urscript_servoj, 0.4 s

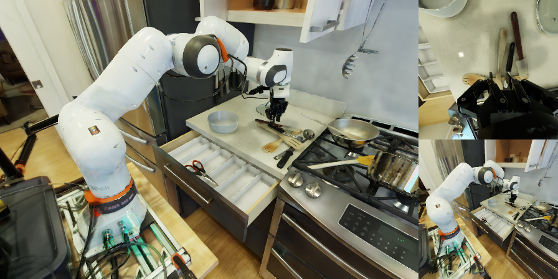R joints -1 52 -4 -70 3 127 90, 780 -41 97, 8 0 -100, 99 -9 8, 39. Camera -47 -517 627, 52 63 -58, 76 -65 -3
servoj([-0.0096, 0.9002, -0.0644, -1.2192, 0.0566, 2.2161, 1.5747])
rq_move(141)

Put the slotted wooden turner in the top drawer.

servoj([-0.0114, 1.0214, -0.0705, -1.0428, 0.0530, 2.1757, 1.5894])
rq_move(139)
